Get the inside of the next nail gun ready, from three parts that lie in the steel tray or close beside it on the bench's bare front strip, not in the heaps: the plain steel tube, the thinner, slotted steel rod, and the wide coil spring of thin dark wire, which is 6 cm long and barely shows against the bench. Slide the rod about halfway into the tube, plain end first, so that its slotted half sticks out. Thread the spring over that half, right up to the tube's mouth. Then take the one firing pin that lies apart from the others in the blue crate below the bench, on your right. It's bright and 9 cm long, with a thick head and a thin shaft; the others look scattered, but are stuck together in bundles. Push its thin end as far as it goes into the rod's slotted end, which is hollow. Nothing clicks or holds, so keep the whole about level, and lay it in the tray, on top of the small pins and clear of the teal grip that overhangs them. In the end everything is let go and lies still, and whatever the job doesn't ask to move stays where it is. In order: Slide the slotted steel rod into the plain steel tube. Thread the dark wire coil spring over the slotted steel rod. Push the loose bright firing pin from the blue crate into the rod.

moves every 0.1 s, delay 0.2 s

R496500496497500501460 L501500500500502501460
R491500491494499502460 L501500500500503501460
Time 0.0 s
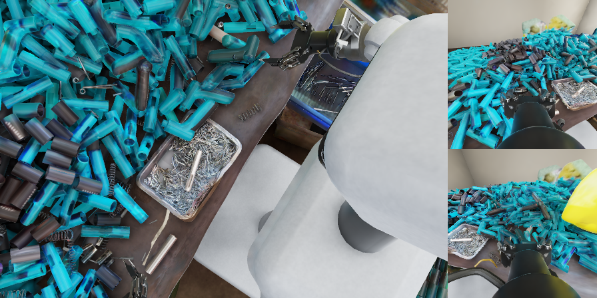C579 R526738362422557526531498595088e651685283 L437738226445557561573499568088e561691145

R481499481489498505460 L502503498500506502461
R474499474484498507471e500505519 L503503499501509504480e489484484
R470500470481498508483e501504524 L504505496501510504491e488483483
R470502469481498508492 L506506496500511503500
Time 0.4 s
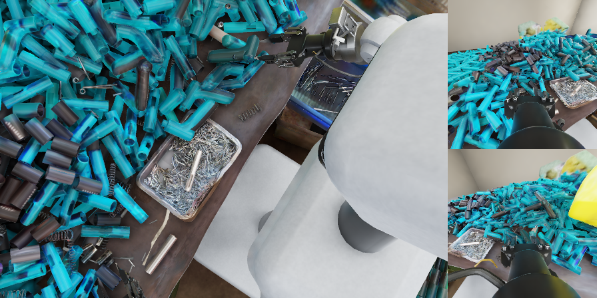C579 R520738356419556518530512595042e650688285 L437737227447554565578501563043e559690144

R469501469480498508500 L504506496500511503500
R468500469480498508500e495510524 L503506496500512504500
R469501468480499506500e497507527 L503507496499511504500
R471504464479499503500 L503506496499511504500
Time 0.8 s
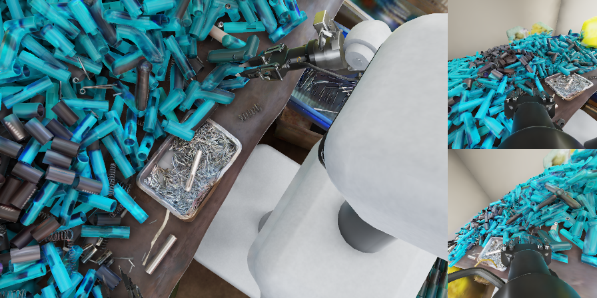C579 R508737342413549500524542587030e648693292 L440739227455550574587505549038e555685138

R472503463480500500500 L504505497499511504500
R474503464480501497500e491512524 L503506495499511504500
R479501465483502492500e498498543 L503506497499511504500
R486504468487501488500 L503506496498511504500
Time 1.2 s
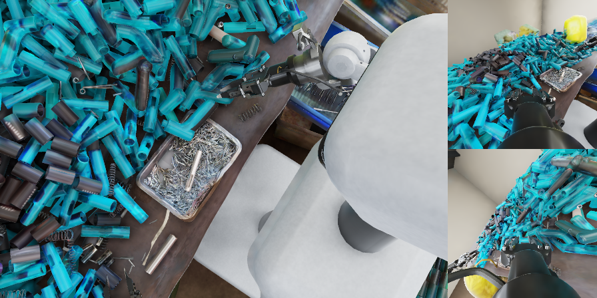C579 R496739326412546485525570567030e644699301 L442741226467548581594512532038e548683134

R490501470490500487500 L504506497498511504500
R493502475491501486500e485507540 L504507497498511505500
R496501479493501486500e482504546 L504507497498511505500
R498502481494501485500 L504507497498511504500
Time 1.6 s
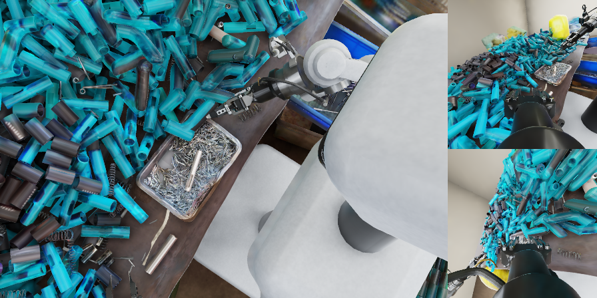C579 R493741316422559480541573555030e640701313 L444743225475549584597518518038e543683132

R497502483494502485500 L504507496497511504500
R496502483494502486500e467506547 L505508496497511504500
R495503483493503486500e463507544 L505508496497511504500
R496505484493505485500 L505508496497511504500
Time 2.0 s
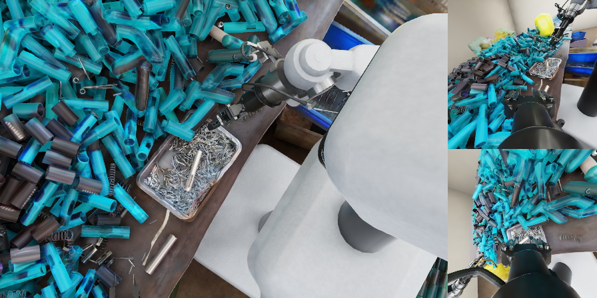C579 R493744308437573476559566546030e629706329 L446745223486550585597524501038e537682130

R493505484491507486500 L504508496496511505500
R491505483489509486500e454517519 L505509496496511505500
R489507485489511486500e456511520 L505508497496511505500
R490508487490512486500 L505509496496511504500
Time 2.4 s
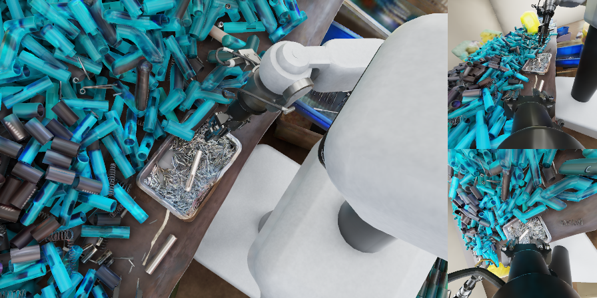C579 R491746300454583470579554529030e610713339 L448749222497555584593531483038e530681128

R488508487489513488500 L505509496495511504500
R487508487489514489500e471506507 L505509495495510505500
R487508489489515489500e476500512 L506508496496510505500
R487508492490515490500 L507509496495510504500
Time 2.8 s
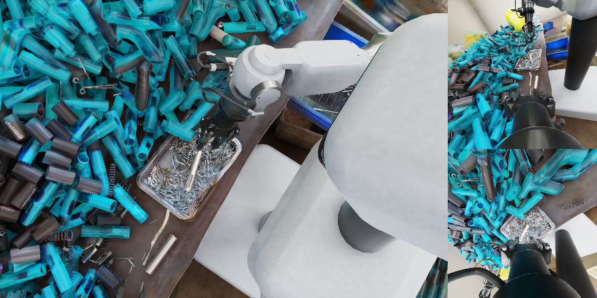C579 R487749294464586465591540505030e595718341 L450752220506560579587535467038e524680127

R488508491490515491500 L506509496495510504500
R489508489490515490500e483502503 L505508497496510505500
R491506493493511493500e488494512 L504506498497508503500
R494505498497506496500 L503503499498505502500
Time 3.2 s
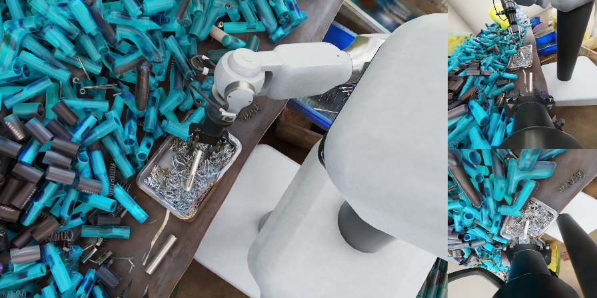C579 R483751290468586461595527482030e588720342 L452756218512566575580538454038e520679126

R498504500498503498500 L501502499e500503501
hold
Re499497504
Re498497504
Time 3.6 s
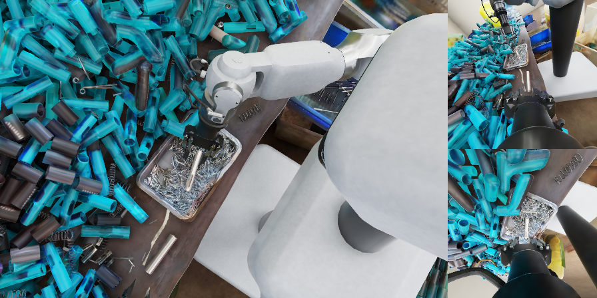C579 R481753289469586459594521473030e585719344 L453757218515568572577538449038e519679126

hold
hold
hold
hold
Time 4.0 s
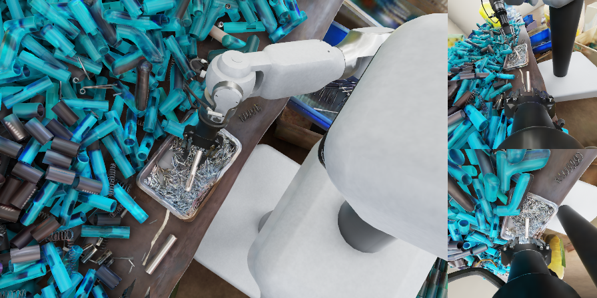C579 R481753289469586459594521473030e586719344 L453757218515568572577538448038e518679126

R501506497 L506504510497500496500
R501512494 L511509519495500492500
R503516492 L516511527495501490500
R502516491e503499501 L517512528495501489500
R501516491e502498502 L516511527495501489500
R502515493 L513510525495501490500
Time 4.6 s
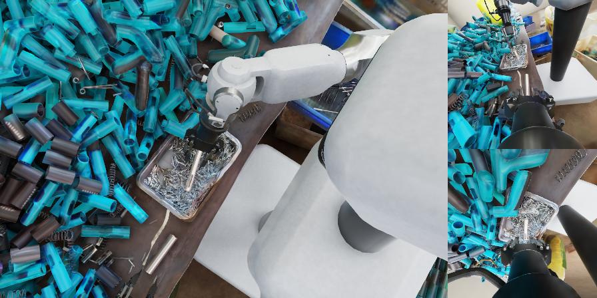C579 R481757287469586459594521473030e587719343 L458761225523570567580526446038e510679126

R500513494 L511511522496501492500
R499512493 L509511519497500493500
R497510493 L507513513498499496500
R497509494 L504515509499500498500
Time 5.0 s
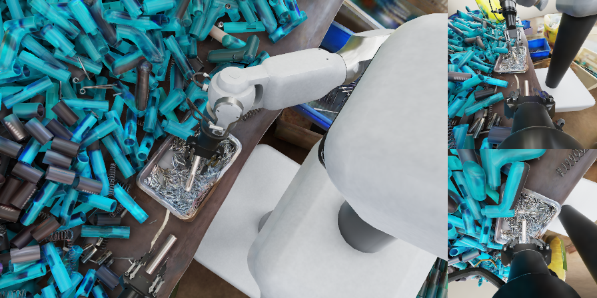C579 R481764284469586459594521473030e588719343 L464766236534570563582510444038e496680129

R497507495 L503515506
R498506496 L501513504
R499505496 L500509503
R499504497 L499506502
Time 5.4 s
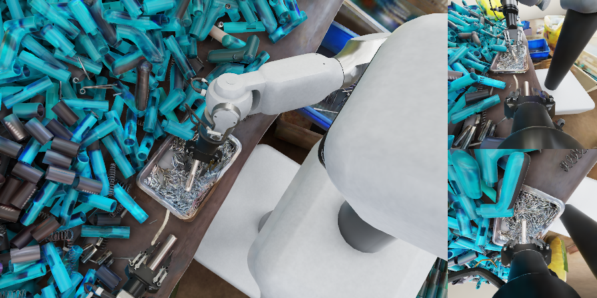C579 R480766283469586459594521473030e587720341 L465771239536570562582508444038e494684131

R499502497 L499503501
R499500498 L499502500
hold
hold
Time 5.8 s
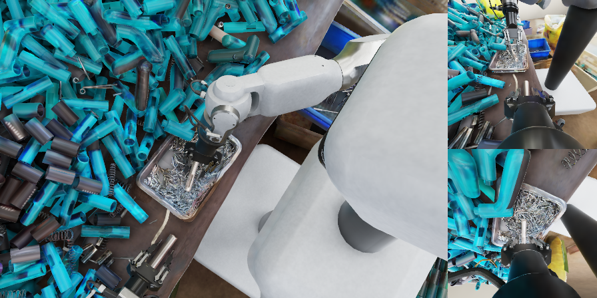C579 R480767282469586459594521473029e587721341 L466773239536570562582508444038e494685132

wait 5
R500500500500500500471 L500500500500500500462
R500500500500500500471 L500500500500500500462
R500500500500500500482 L500500500500500500474
R500500500500500500485 L500500500500500500479
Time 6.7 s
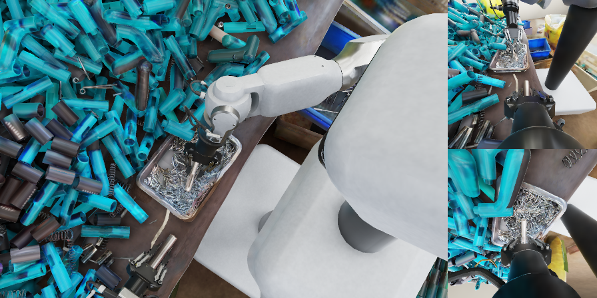C579 R480767282469586459594521473018e587721341 L465773239535570562583508444023e494685132

R500500500500500500485 L500500500500500500479
R500500500500500500485 L500500501500500500479
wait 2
R500491500 L500498501500498499490
R500482500 L500496501500497498490
R497466505503497507490 L500490503500495496490
R495456511505495513490 L500485505500493494490
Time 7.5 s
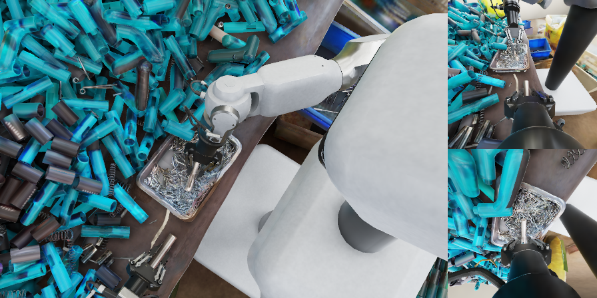C579 R480766282470586459594520473016e587720342 L465773239535570562583507445021e494685132

R494461515506493517490 L501484506501492493490
R494470516507492519490 L502484506501492492490
R495478517508492519490 L502485506500492492490
R494479518508492519490 L501485507500493493490
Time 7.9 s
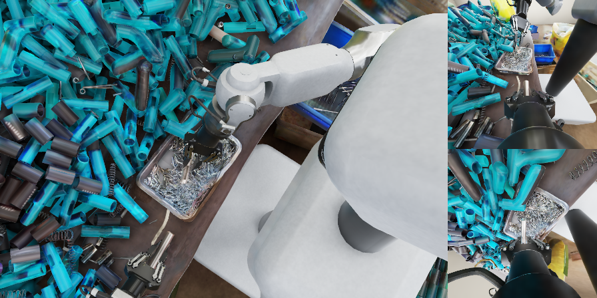C579 R477751287455580462589543484016e593715346 L465767241534566567590498456021e496685131

R492481520509493518490 L501485508501492493490
R491483521511494518490e527486500 L501485508501492492490
R490484520511495518490e526487498 L501486508501492492490
R491486519511495518490 L500486508501492492490
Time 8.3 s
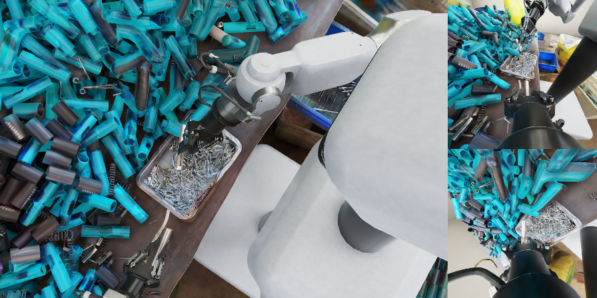C579 R473744295437570465574567501016e604708349 L465762244533562571594488467021e498685131

R490487520512495517490 L501487509501492492490
R490489519512495516490 L501487509500492492490
R488491520512495517490 L501487509501493492490
R489493520512495516490 L501488510501493492490
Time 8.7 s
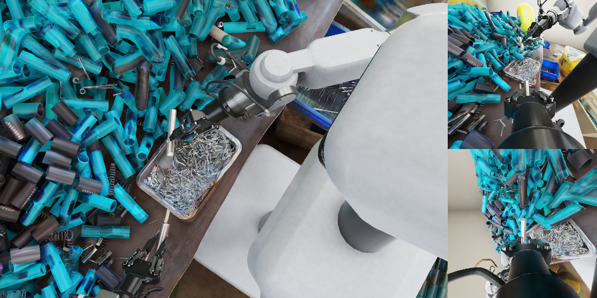C579 R468738302423556470553583518016e613703350 L465758247531558575595477479021e501686131

R489495520513495515490 L500489510501492492490
R488494520514495516490e506499496 L500488511501492492490
R489495519514495515490e504502495 L501488511501492492490
R488495519514496514490 L501488511501493492490
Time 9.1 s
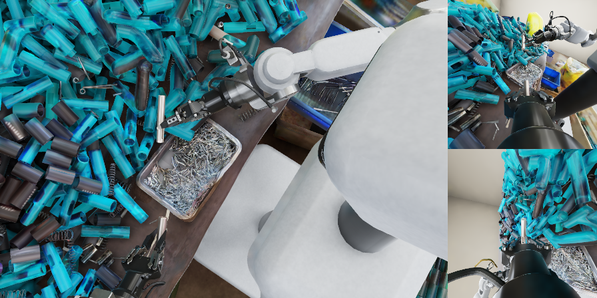C579 R463735308414542471531588535016e616699350 L464755250529555579594468488021e503688131

R487495518515496514490 L501488513501493492490
R487495517515495514490 L500487514501492493490
R488496517515495514490 L500485517502492493490e500499499
R487496517516495514490 L500485518501492493490e496495498
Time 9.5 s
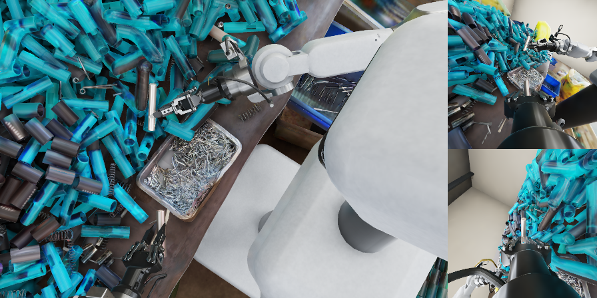C579 R458733314408528471508583555016e616700349 L464752254526552582590457499021e506691132

R488496515517495512490 L502488518500493493490
R488495515518495512490 L503486520500493493490
R488494514518495512490e489508501 L502484521501492493490e495500501
R488496514518496511490e488508501 L501483521501493494490e491495499
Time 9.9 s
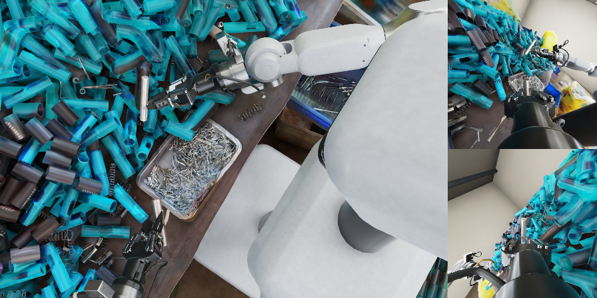C579 R453731320407515468485565575016e612702351 L463747262519549585584447512021e506692133

R488496514518496511490 L503487519500495495490
R488495512519495510490 L502487520500495496490
R489496510519495509490 L501485522501495496490e491502503
R490495510519496509490 L501484522501495496490e485497501
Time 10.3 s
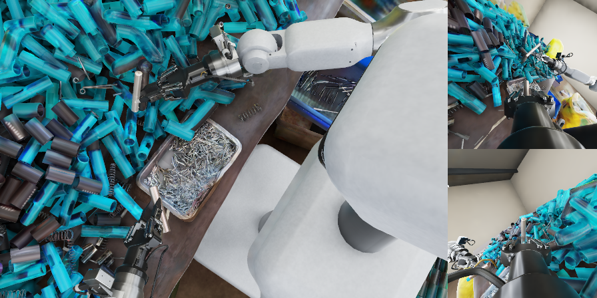C579 R448731324407510464470539587016e607704352 L462743269514549586578441521021e505693134

R490495509520496508490 L501487520500496498490
R490495508520496507490 L502487520500496498490
R491494507520496507490 L501486520501496498490e483498504
R491495506520497507490 L502487519500497498490e481498504
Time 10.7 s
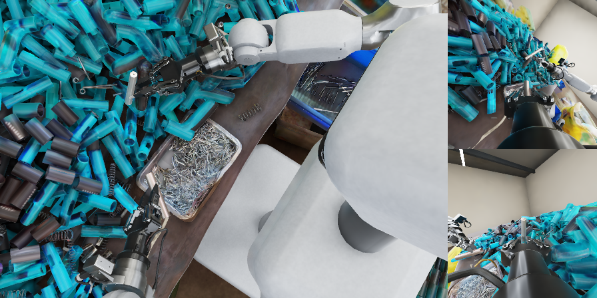C579 R445731327409510461462513592016e603704354 L461740276509549587573438528021e502695135

R492496505521497506490e493500503 L501488519499498498490
R492495506521497505490 L501486520500498499490
R492492505521498505490 L499485521500497500490e482503508
R492492504521498505490 L501486520500497499490e478500508
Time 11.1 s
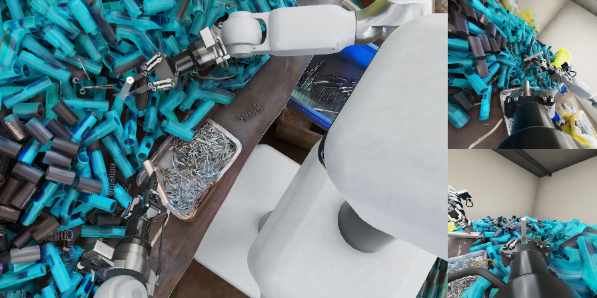C579 R442731329410514459457482588016e599703357 L460737283505551586570436533021e496696138

R494493500521498504490 L500486520500498500490
R494493501522498504490 L499487520499498501490
R494493499522499504490 L498485521499498501490e476502514
R494494499521499503490 L499484521499499501490e471496513
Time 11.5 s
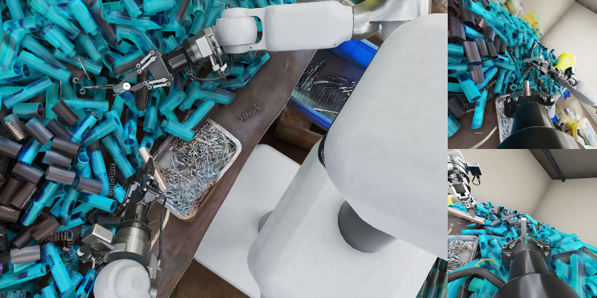C579 R439731330410522463457449575016e597701359 L458734291500553585567437540021e488699142

R496494497521499502490 L497486519498499503490
R495493498522500502490e498499501 L497485519499499503490
R495492496521500503490e497501500 L498484519499500503490e474499518
R495492495521500503490 L496484519498500503490e468493518
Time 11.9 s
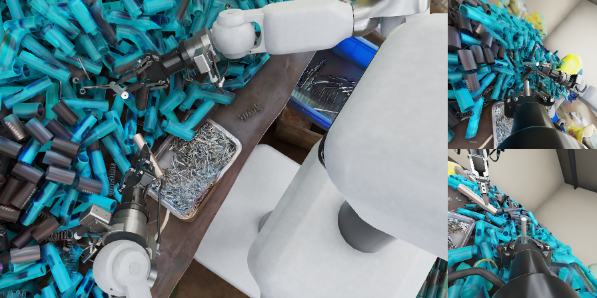C579 R437731331409531472459427554016e595700361 L455730298496557582567441544021e479701149

R496493495520500502490 L494485517497500505490
R496492495519500502490 L494484517498500505490
R496493496514500502490 L498487513499500503490e478492514
R497494496509499502490 L499490509e477483507
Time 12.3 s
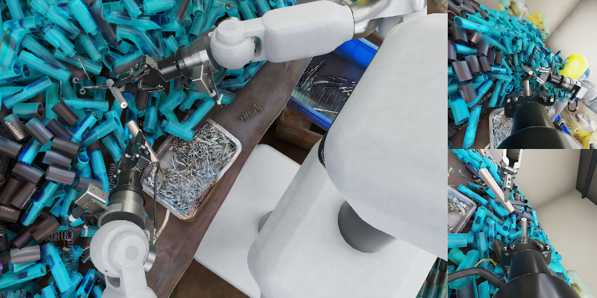C579 R436731331408535483461413530016e594700362 L452726304492561579570447548021e470700155

R498495497504499501490 L499496503
R499495498 L500497502
R499494498 L500497501
R499495499 L500497501
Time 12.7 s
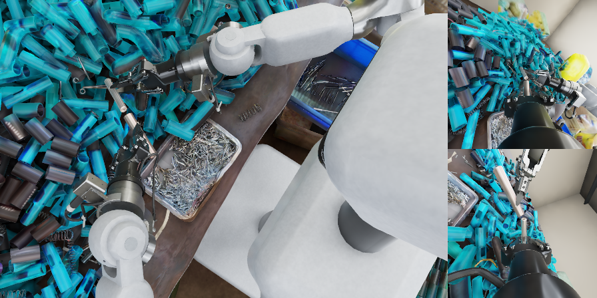C579 R435731330408536485462410523016e593699362 L452724306491561579570448548021e465698158

R499495499 L500497501
R499496500 L500497501
R499497500 L500497501
R500498500
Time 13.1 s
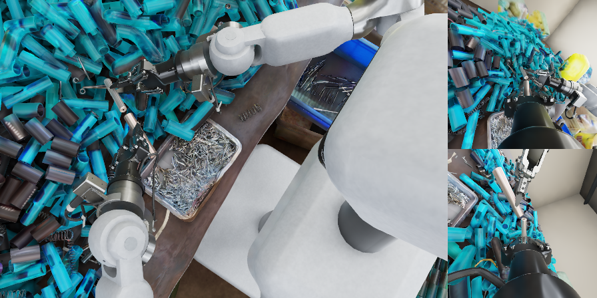C579 R435730330408535485462410523016e593699362 L452724306491561579570448548021e464698158

hold
hold
hold
hold
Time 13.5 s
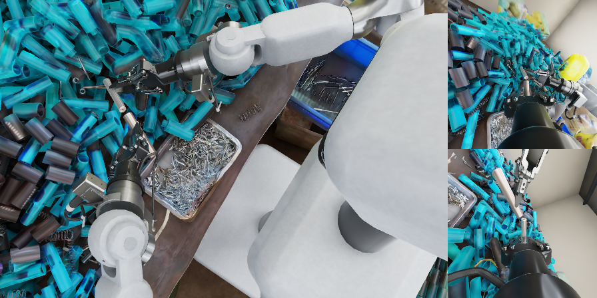C579 R435729329408535485462410523016e593699362 L452723306491561579570447548021e464698158

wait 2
R503501496501499500490
R507501492
R507501491
R506502492
R503503495
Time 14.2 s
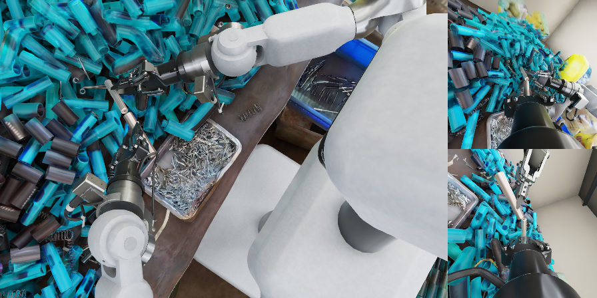C579 R436729328408534484463410522016e594699362 L452723306491560579570447548021e464698158

R502505496
R502506496500499500490
R502506496
R502504496504499502490
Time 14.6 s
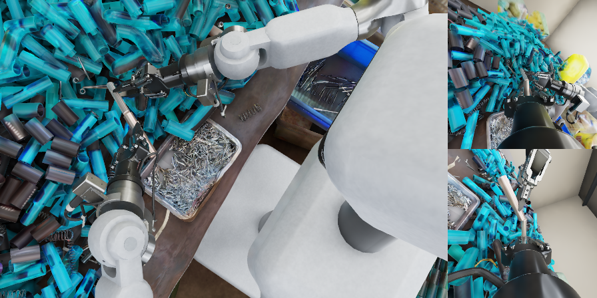C579 R437729327407534484463409522016e595699362 L452723306492560579570447548021e464698158

R501501496507499504490
R501497498510499506490
R501494500512500507490
R501493499513500507490
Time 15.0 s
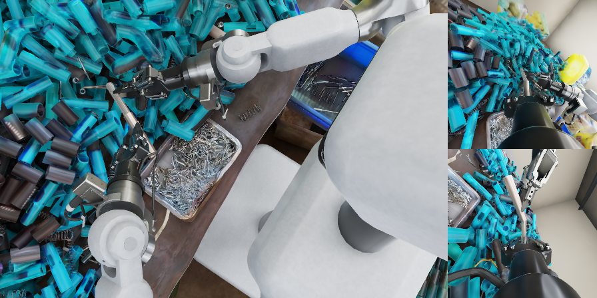C579 R437728327405529486470405512016e596699362 L452723306492560579570447548021e464698158

R501492498514500507490
R501492498513500507490
R502491497512500507490
R502496498506500504490
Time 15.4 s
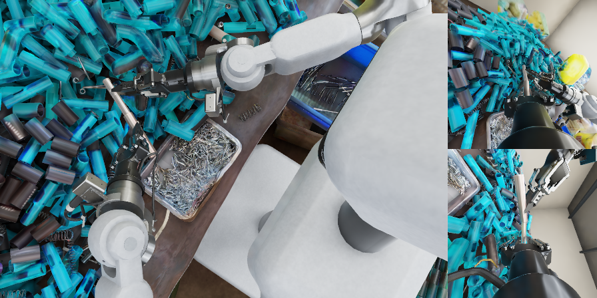C579 R437724327402519491481402493016e597699361 L452723306492560579570447548021e464698158

Re502504497
hold
hold
hold
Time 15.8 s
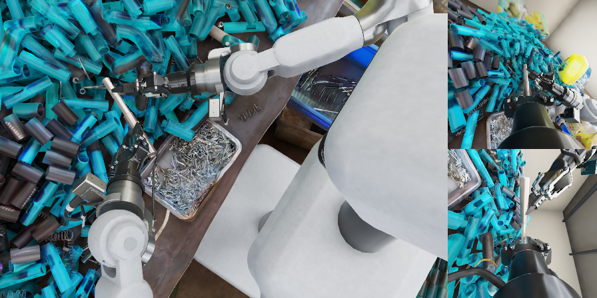C579 R438722326402516492485402488016e597699361 L452723306492560579570447548021e464698158

hold
R504500493
R509499486
R508499487
R507500489
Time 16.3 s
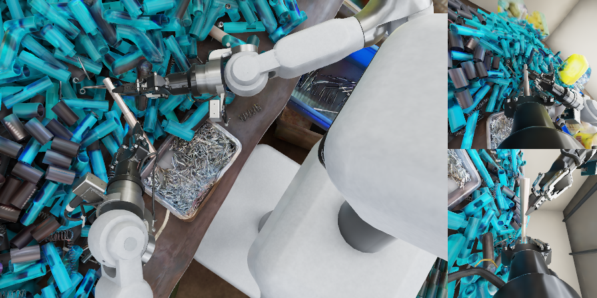C579 R439722324402516492485402488016e598699360 L452723306492560579570447548021e464698158

R506500491
R507500488
R506500490
R504500495
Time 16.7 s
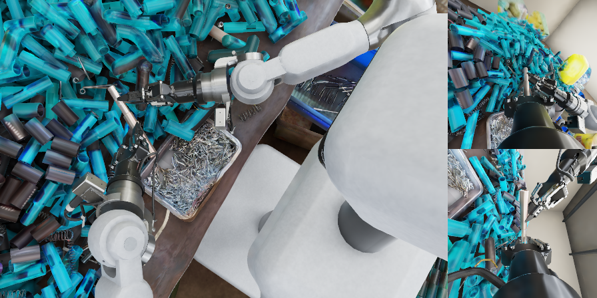C579 R442722320402516492485402488016e599699360 L452723306491560579570447548021e464698158

R503500496
R504500495
R504500493
R504500493
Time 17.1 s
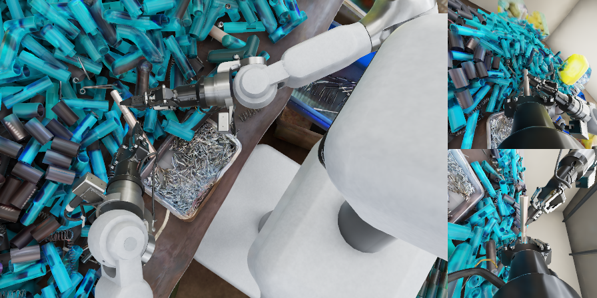C579 R443722318402516492485402488016e600699359 L452723306491560579570447548021e464698158

R504500494
R503500496
R501500498e502503496
Re502503497
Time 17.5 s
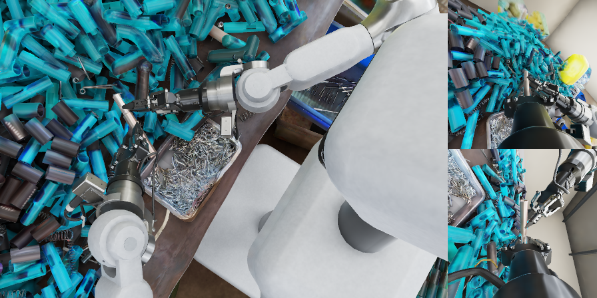C579 R444722316402516492485402488016e601699359 L452723306491560579570447548021e464698158

hold
hold
hold
R500499499500500500527
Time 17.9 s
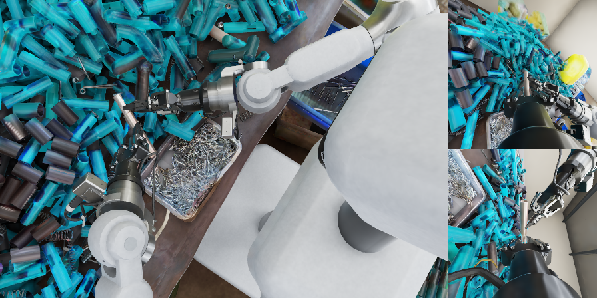C579 R445722316402516492485402488016e601700358 L452723306492560579570447548021e464698158

R500499499500500500527
R500499500500500500523
R501502501500501500507
hold
hold
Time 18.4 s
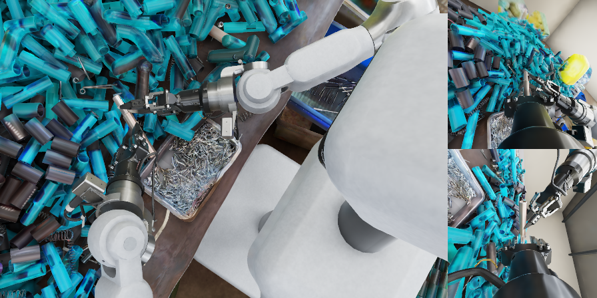C579 R445722316402516492485402488042e601700358 L452723306491561579570447548021e464698158

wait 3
R509499500
R518497500
R524496499498500492500 Le488483497
R525495498495501485500 Le485478496
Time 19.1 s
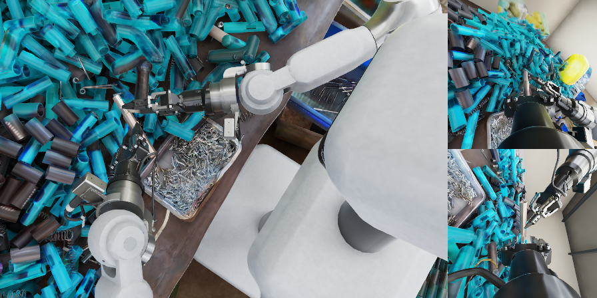C579 R447722316401516493485402488042e603699359 L452723306491560579570447548021e464697158

R520489495494501484500
R516490494493501483500
R516492497492502482500e496497504 L499503499499502502490e490481496
R518494499491503483500e495501502 L498505497499504504490e488475494
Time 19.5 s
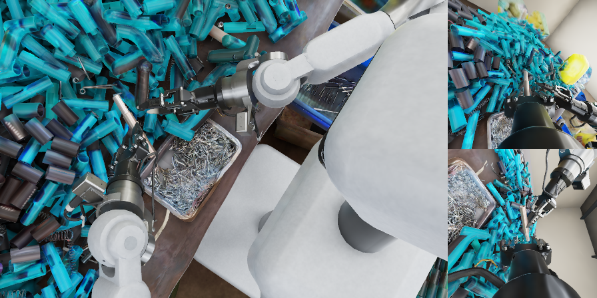C579 R457723316407537492463407496042e607691363 L452723306491560579571448548021e461693157

R521498500489504484500 L493508494500508509490
R524503501489505484500 L491512492500512512490
R528507506489506484500 L490515490499514512490
R530509506488507485500 L490514490499515511490e490471493
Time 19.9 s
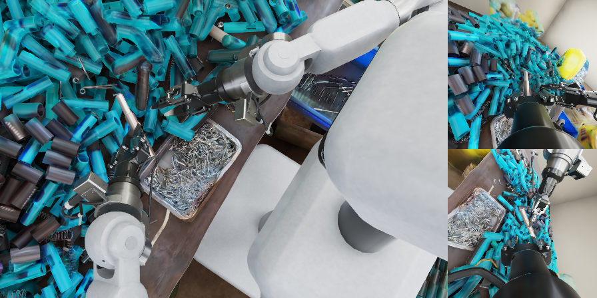C579 R467724315423562489437424513042e606688364 L452725305495560580582456537021e459686155

R533514510487509486500e520489495 L489511491499516509490e487470496
R536518509486509487500e527485492 L487509492499516508490
R539522511486510488500 L487508492499517507490
R539524514487511489500 L489507492499517506490
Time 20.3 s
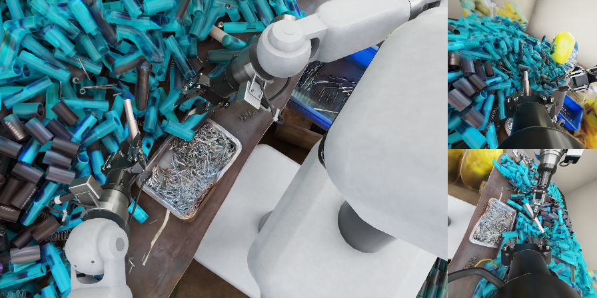C579 R479729317435574484426441531042e611683364 L451729302506560580593467518021e456680153

R539525514488510490500 L488505493499517505490e485482510
R537524513489510491500 L489504494499518505490e483482513
R538526514489510491500e521463492 L487503494499519505490
R539528513488510491500e530502472 L488503494498519504490
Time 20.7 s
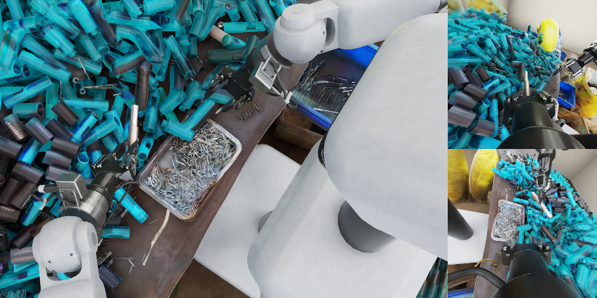C579 R494738322444580478424461552042e623669362 L450732299522563575596474493021e452676157

R543531515486513491500 L489502494498519503490
R545532517486514492500 L489501494499519503490
R543531518487514493500 L489502494498519503490
R542531518488513493500 L489502494498519503490e483486528
